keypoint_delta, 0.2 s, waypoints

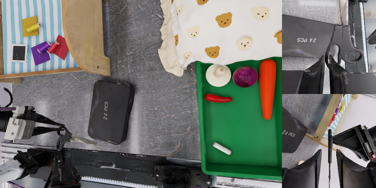R -370 425 -199, -65 49 57, -46 -86 22, 29. L -391 445 -101, 77 61 -20, -6 -24 -97, 7. Camera 675, -29 96 0, 96 29 0

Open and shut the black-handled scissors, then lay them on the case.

R491508516499500499499500500 L500500500500502507500498493
